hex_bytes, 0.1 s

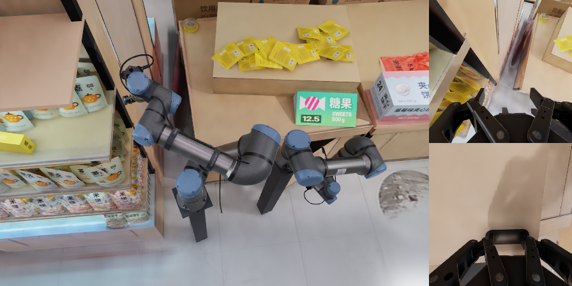R 584 1994 864, -58 0 82, -82 0 -58, 50. L -316 1122 797, -19 88 42, 91 0 42, 87. Camera 2463, 0 89 46, 100 0 0

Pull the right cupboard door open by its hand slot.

80080B7C07B87FC7FF5B7800800800800800800004
